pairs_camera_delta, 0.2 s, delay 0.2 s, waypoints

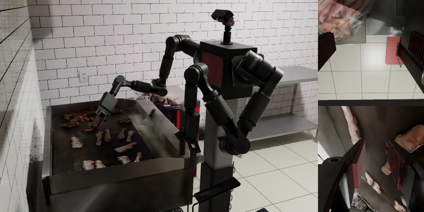R -371 117 1728, -35 80 -49, 69 57 45, 27. L 113 224 1198, -2 94 34, -35 -33 88, 86. Camera 756, 0 -94 -34

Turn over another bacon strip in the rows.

R: position x=-25 y=+3 z=-16 rotation rx=+29.3 ry=-29.7 rz=+21.7 grip=-13 | L: position x=+1 y=+1 z=+2 rotation rx=+0.1 ry=-0.1 rz=+0.1
